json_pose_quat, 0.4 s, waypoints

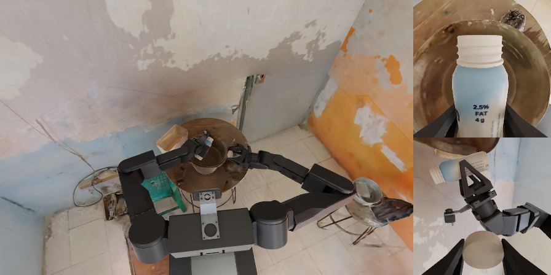R 384 -144 337, 41 88 -25, -91 41 -8, 40. L 503 -15 230, 40 -35 -84, -69 -73 -2, 44. Camera -164 7 1325, 56 -3 -83, -10 -99 -3
{"right": {"position": [0.384, -0.144, 0.337], "rotation": [0.531, -0.450, 0.650, 0.306], "gripper": 0.040}, "left": {"position": [0.503, -0.015, 0.230], "rotation": [0.093, 0.891, -0.357, 0.263], "gripper": 0.044}}

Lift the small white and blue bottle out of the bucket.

{"right": {"position": [0.385, -0.144, 0.339], "rotation": [0.528, -0.454, 0.649, 0.305], "gripper": 0.000}, "left": {"position": [0.496, 0.005, 0.247], "rotation": [0.068, 0.817, -0.492, 0.294], "gripper": 0.000}}
